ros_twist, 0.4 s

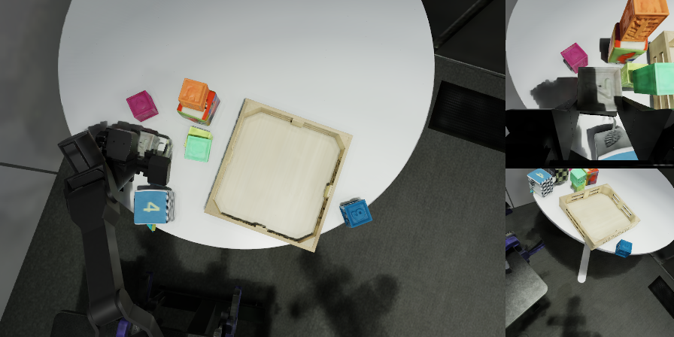R 456 333 115, 54 4 -84, 9 -100 1, 44. Camera 416 48 942, 10 3 -99, 32 -95 0

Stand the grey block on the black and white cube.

twist: {linear: {x: 0.001, y: 0.000, z: -0.001}, angular: {x: 0.00, y: 0.00, z: 0.00}}
gripper: {position: 0.077}
